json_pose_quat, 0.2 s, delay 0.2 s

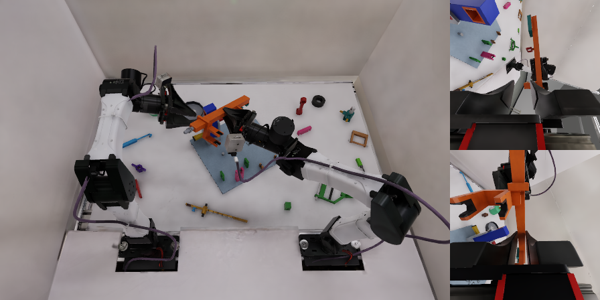R 315 43 326, 43 90 7, 32 -22 92, 16. L 316 149 313, 13 -92 -36, 11 -35 93, 40. Camera -169 41 950, 50 1 -87, -1 -100 -1
{"right": {"position": [0.315, 0.043, 0.326], "rotation": [0.020, 0.279, 0.624, 0.730], "gripper": 0.016}, "left": {"position": [0.316, 0.149, 0.313], "rotation": [0.563, 0.822, 0.084, 0.024], "gripper": 0.040}}

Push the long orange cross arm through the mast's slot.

{"right": {"position": [0.315, 0.041, 0.334], "rotation": [0.023, 0.278, 0.616, 0.736], "gripper": 0.000}, "left": {"position": [0.295, 0.134, 0.349], "rotation": [0.593, 0.792, 0.134, -0.064], "gripper": 0.042}}
